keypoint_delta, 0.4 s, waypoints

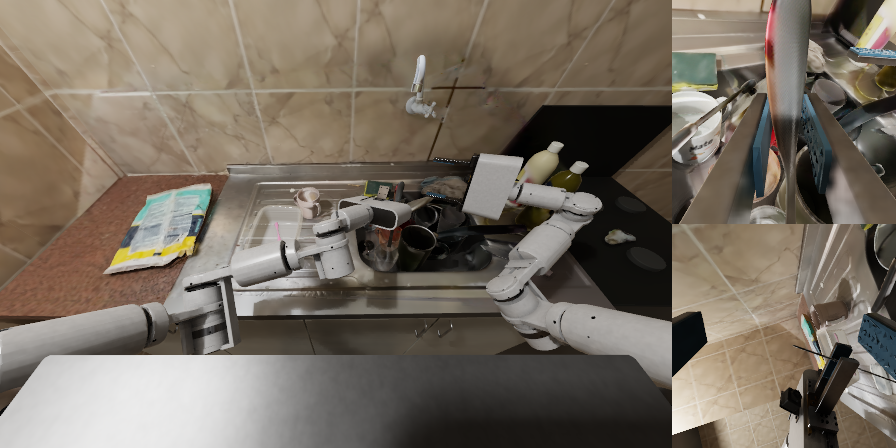R 282 399 525, -85 16 51, 0 95 -31, 94. L 181 461 489, 63 42 66, 78 -28 -56, 17. Base. Head 0 49. Camera 614, 0 75 66, 100 0 0

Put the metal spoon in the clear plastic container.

R500500500500500500500500500 L443456507483531496488525488 B500500500
